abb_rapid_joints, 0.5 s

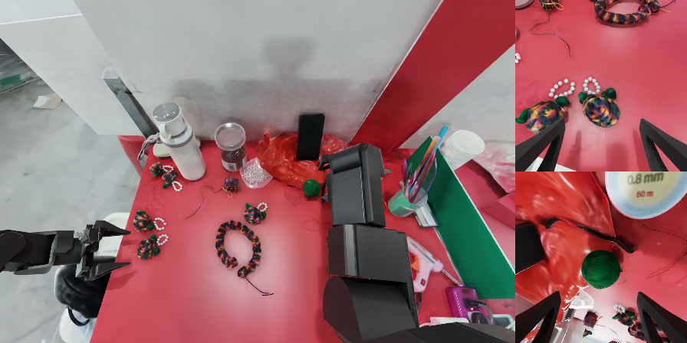R joints -16 -10 -7 -83 -27 -78 69, 516 -158 89, 22 29 -93, -96 -7 -25, 77. L joints -7 -54 -20 73 -10 -55 29, 342 363 66, 19 -71 -67, -97 -26 0, 76. Torso joints 20. Base. Camera 223 20 662, 50 1 -87, 1 -100 -1
T_ROB_R: MoveAbsJ [-15.8,-9.8,-6.6,-82.9,-26.9,-78.4,69.4], vmax, fine, tool0;
T_ROB_R: g_MoveTo 76.6;
T_ROB_L: MoveAbsJ [-7.0,-53.7,-20.2,73.0,-10.3,-55.0,29.4], vmax, fine, tool0;
T_ROB_L: g_MoveTo 75.7;
Set_torso [20.0];
Set_base [0.0,0.0,0.0];

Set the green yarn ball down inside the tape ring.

T_ROB_R: MoveAbsJ [-15.6,-13.0,-8.6,-80.6,-29.0,-68.5,58.3], vmax, fine, tool0;
T_ROB_R: g_MoveTo 72.7;
T_ROB_L: g_MoveTo 76.4;
